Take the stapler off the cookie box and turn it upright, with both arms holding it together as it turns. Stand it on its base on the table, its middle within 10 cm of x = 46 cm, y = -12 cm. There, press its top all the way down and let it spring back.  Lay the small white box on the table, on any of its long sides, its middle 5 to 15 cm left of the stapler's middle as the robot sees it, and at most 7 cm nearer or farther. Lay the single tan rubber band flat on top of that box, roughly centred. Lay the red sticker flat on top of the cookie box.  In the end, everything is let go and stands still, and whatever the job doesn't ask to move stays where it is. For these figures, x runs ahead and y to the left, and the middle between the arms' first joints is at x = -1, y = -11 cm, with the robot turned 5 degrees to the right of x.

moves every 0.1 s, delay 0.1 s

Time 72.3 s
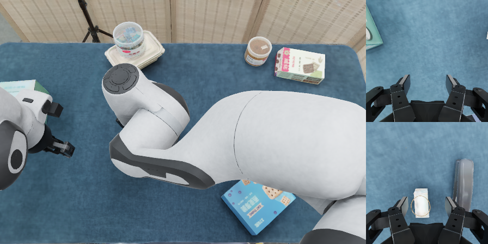C568 R476689313501600501596499472060e547564243 L418674295500600501597500474058e427541201

R548491498498502501500
R549495499498502501500
R550497500498502502500
R550498502499503502500
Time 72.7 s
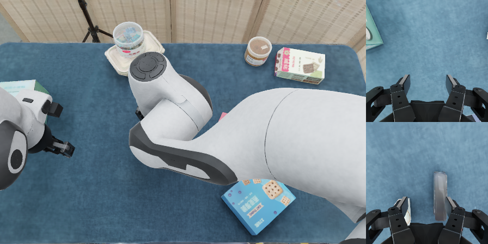C568 R487687316502600501595498469060e552561241 L418674295500600501597500474058e427541201

R550498503499503503500
R535498500500502503500
R534498500500501503500
R535498501501502503500
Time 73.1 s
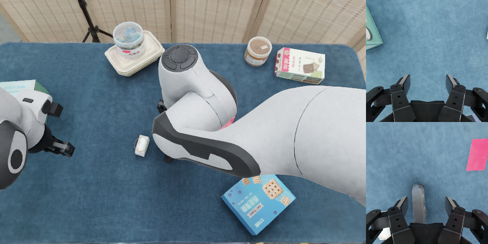C568 R503688320502600499594497465060e557560239 L418674295500600501597500474058e427541201

R541498503501502503500
R533497501501502503500
R536497502501502502500
R537498502500502502500
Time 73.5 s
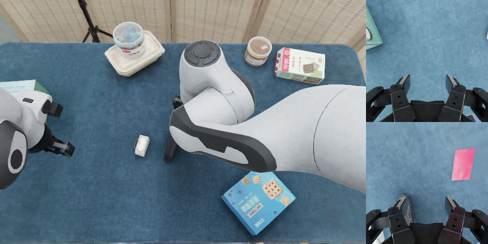C568 R513689323502600499592498462060e561559239 L418674295500600501597500474058e427541201

R541498504500502503500
R532497501501502503500
R533502502501502503500
R531507502501502503500
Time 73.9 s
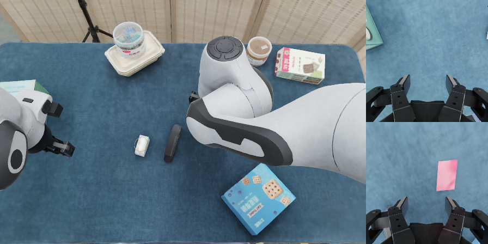C568 R525689326503600499591497459060e564559238 L418674295500600501597500474058e427541201

R530510502501501503500
R521509500501500503500
R515512500501500504500
R510515499501500504500
